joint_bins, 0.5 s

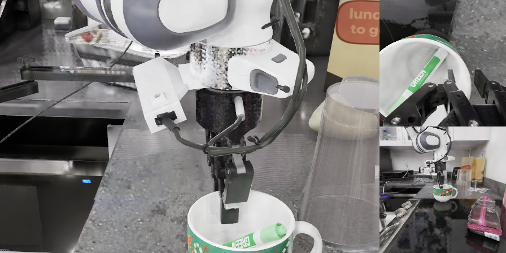R joints 8 31 10 -117 -10 148 19, 563 189 70, 0 0 -100, -8 100 0, 34. Camera 462 -415 475, 8 90 -44, 100 -9 0

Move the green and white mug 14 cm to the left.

128 128 128 129 129 127 127 0
